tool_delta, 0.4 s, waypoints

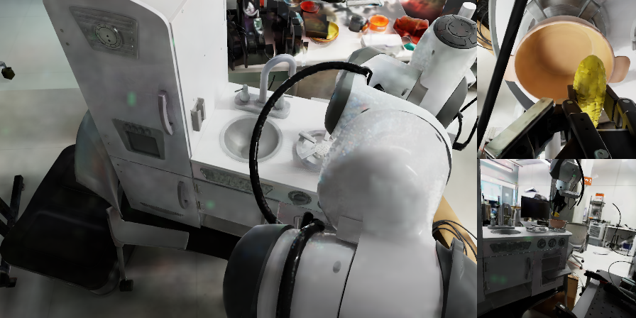R 356 657 577, 13 95 28, -92 1 39, 32. Camera 1047, 0 80 60, 100 0 0

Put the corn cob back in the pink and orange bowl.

R502475508500502501469
